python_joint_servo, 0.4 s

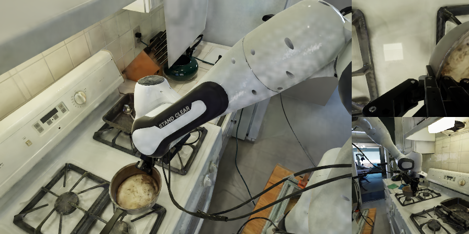R joints 5 2 5 -140 15 141 -8, 470 114 108, -3 17 -99, -14 98 17, 5. Camera 155 390 777, 42 -57 -71, -80 -60 0
arm.servo_j([0.089, 0.028, 0.090, -2.435, 0.258, 2.454, -0.147])
arm.gripper.move(0.005)

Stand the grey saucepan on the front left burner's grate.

arm.servo_j([0.167, 0.076, 0.161, -2.381, 0.249, 2.478, 0.010])
arm.gripper.move(0.000)
